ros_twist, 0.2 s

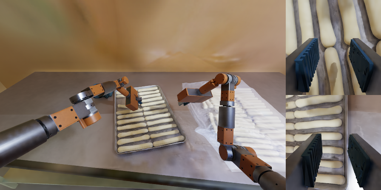R 603 -248 223, 41 28 -87, 19 -96 -21, 28. L 720 24 97, 26 -51 -82, -96 -5 -27, 33. Base. Camera 57 0 730, 78 1 -63, 0 -100 0

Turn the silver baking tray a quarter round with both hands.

right_twist: {linear: {x: 0.000, y: 0.000, z: 0.000}, angular: {x: 0.00, y: 0.00, z: 0.00}}
right_gripper: {position: 0.027}
left_twist: {linear: {x: -0.072, y: -0.078, z: 0.014}, angular: {x: -0.11, y: 0.35, z: -0.15}}
left_gripper: {position: 0.034}
cmd_vel: {linear: {x: 0.000, y: 0.000}, angular: {z: 0.00}}
